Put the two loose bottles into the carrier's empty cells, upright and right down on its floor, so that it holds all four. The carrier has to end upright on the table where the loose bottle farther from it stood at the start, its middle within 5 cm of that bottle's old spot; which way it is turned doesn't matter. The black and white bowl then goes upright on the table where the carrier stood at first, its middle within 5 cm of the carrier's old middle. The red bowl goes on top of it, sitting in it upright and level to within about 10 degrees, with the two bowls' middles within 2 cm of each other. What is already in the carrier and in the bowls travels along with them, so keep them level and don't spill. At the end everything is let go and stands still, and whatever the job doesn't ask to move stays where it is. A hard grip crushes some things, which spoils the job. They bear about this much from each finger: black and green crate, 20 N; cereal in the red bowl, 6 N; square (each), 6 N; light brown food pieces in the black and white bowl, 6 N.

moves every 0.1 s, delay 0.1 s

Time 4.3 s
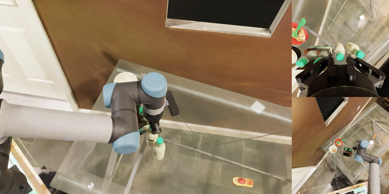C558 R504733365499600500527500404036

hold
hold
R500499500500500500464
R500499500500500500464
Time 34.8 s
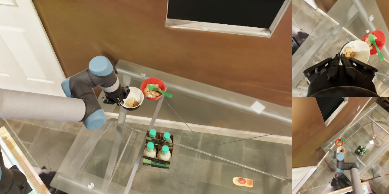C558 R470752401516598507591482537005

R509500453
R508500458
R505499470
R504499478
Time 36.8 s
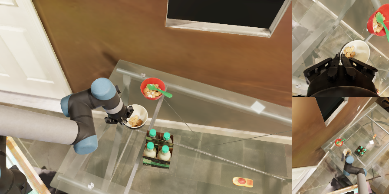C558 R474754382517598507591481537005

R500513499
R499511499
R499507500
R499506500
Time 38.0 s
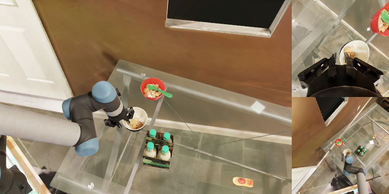C558 R474758382517598507591482537027

R500498500
R499491500
R498484499
R497473499
R496468500
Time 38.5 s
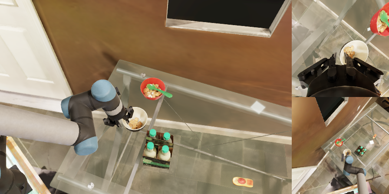C558 R473754382516598506591483537027

R504471513
R511478525501500498500
R521488541501500496500
R524495548502500496500
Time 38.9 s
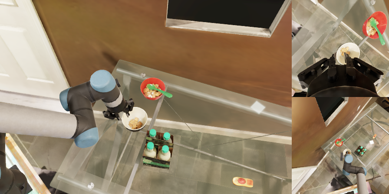C558 R475746389518598507591480537027

R529500556502500496500
R530500559502500496500
R528500555501500496500
R525500549501500497500
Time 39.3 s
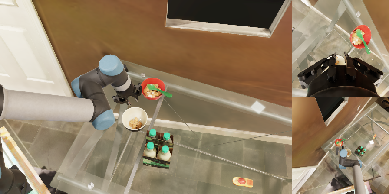C558 R486746409523597509590475537027

R518500535
R513500526501500498500
R507500513
R504500508
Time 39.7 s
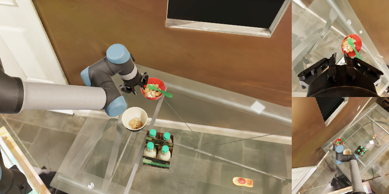C558 R491747420525596510589473536027

R502499503
hold
hold
hold
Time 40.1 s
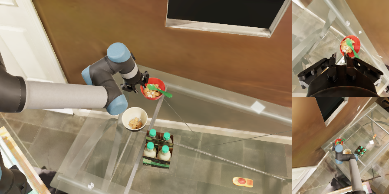C558 R492746420525596510589473536027

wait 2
R500502501
R500503502
R501510506
R501515509
R503523511
R505527511
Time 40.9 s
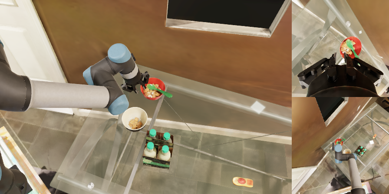C558 R492751423525596510589473536027

R506526508
R506522504
R504513501
R503508501
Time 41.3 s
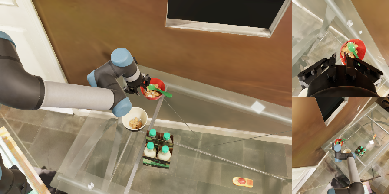C558 R494760425525596510589473536027

R501502501500500500490
R501501500500500500490
R501499500500500500491
hold
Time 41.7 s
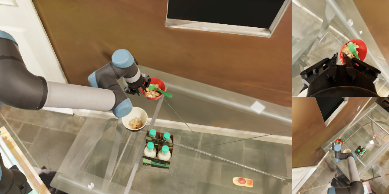C558 R494760425525596510589473536017

hold
hold
R500500500500500500482
R500500500500500500482
R500500499500500500483
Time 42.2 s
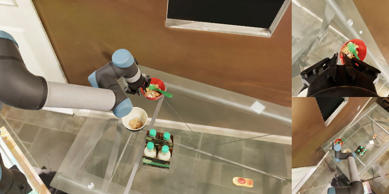C558 R494760425525596510589473536004

R500499499
R500499500500500500495
R500498500500500500495
R500493500
R500488500
R500476500
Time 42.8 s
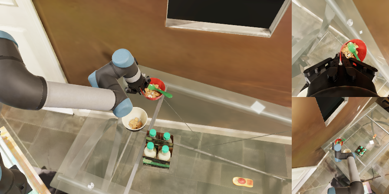C558 R494759425525596510589473536005

R500468500
R498459495
R496457491
R491461479
